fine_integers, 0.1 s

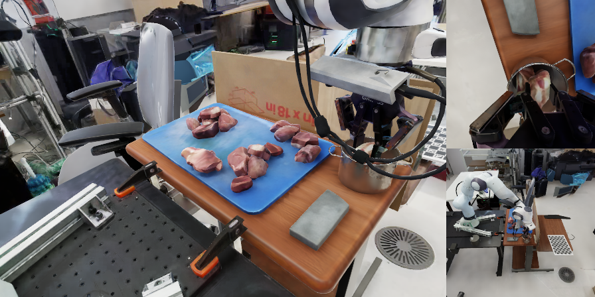R 613 -204 64, -1 0 -100, 21 98 0, 32. Camera 169 -349 358, 52 66 -54, 73 -67 -11
61258,-20418,6432,-3241,-31178,-10,3241

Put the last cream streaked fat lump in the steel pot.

61178,-20380,6943,-3250,-31193,-35,0
